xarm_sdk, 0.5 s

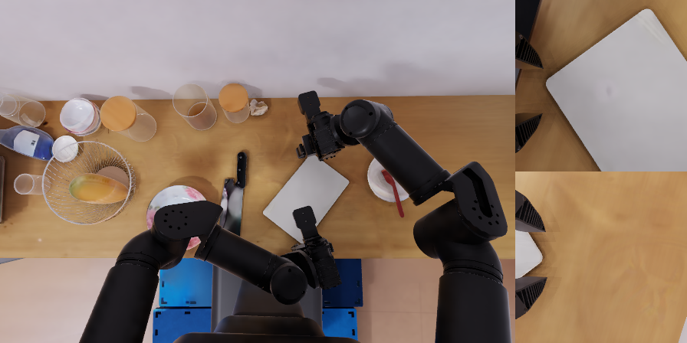R 454 -132 41, 0 1 -100, 31 -95 0, 49. L 166 -119 44, 1 -1 -100, 31 -95 1, 49. Camera 295 7 917, 11 3 -99, 2 -100 -3
right.set_servo_cartesian([454.5, -132.0, 41.4, -179.7, -0.1, 18.0])
right.set_gripper_position(439)
left.set_servo_cartesian([166.5, -119.3, 43.9, 179.5, -0.5, 17.9])
left.set_gripper_position(438)

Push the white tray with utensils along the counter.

right.set_servo_cartesian([442.7, -133.4, 10.8, -179.9, 0.2, 18.0])
right.set_gripper_position(450)
left.set_servo_cartesian([173.7, -114.4, 11.4, 179.9, -0.4, 17.9])
left.set_gripper_position(445)
